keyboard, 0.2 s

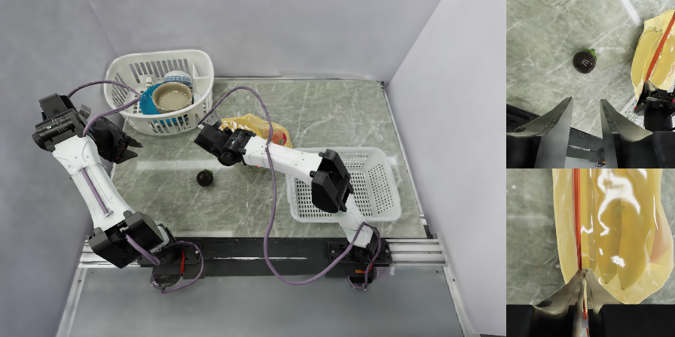R -41 788 495, 0 69 73, 72 -50 48, 3. L -324 645 402, 12 84 53, 58 -50 65, 28. Camera 923, 1 88 47, 100 -1 0

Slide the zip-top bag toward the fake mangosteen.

R> s1 q1 z17
